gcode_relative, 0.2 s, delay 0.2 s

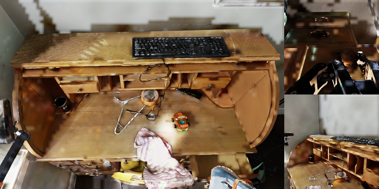R 304 -373 62, 36 3 -93, -6 100 1, 34. Camera 221 21 1082, 57 1 -82, 3 -100 0

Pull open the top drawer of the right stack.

G91 G1 X-25.5 Y-1.8 Z-0.1 A-0.5 B0.9 C0.1 S0.3
